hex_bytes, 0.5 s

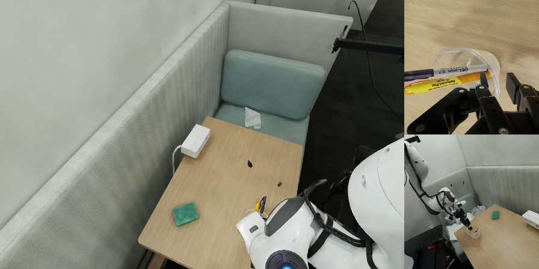R 203 735 216, 13 90 42, -22 44 -87, 29. Camera 796, 4 75 66, 100 -5 0

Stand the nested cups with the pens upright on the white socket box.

7FE8007FE800800800AA8
